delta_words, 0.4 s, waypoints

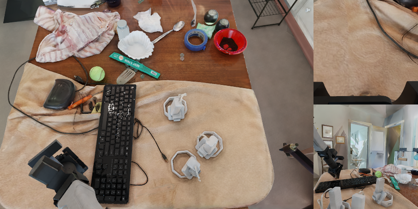R -295 743 81, -45 77 44, 71 1 70, 44. Camera 767, 0 91 41, 100 0 0

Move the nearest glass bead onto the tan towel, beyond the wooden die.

R right 37 up 71 near 34 tipaway 0
